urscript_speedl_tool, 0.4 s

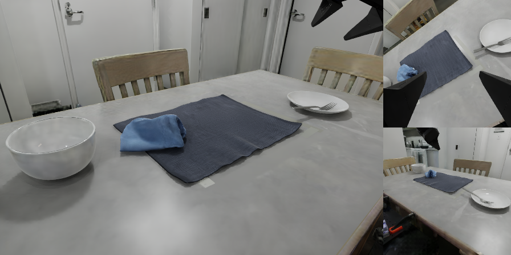R 293 41 545, -33 76 55, 94 28 18, 85. Camera 320, 2 46 89, 100 -4 0

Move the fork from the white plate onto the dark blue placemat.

speedl(in_tool([0.072, 0.114, 0.209, -0.37, -0.16, 1.16]), a=5)
rq_move(2)
